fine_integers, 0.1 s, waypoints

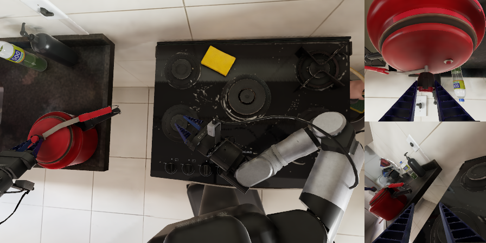R 371 -3 124, 83 55 -6, 40 -68 -61, 48. L 456 489 219, 55 -22 -81, 34 94 -3, 33. Camera 280 -100 896, 11 12 -99, -31 -94 -15
37089,-349,12398,-18465,694,-14098,4776,45556,48912,21895,4205,24806,-1792,3251

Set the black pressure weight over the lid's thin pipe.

37114,-343,12425,-18450,688,-14122,4810,45478,48925,21265,4218,24842,-1799,0
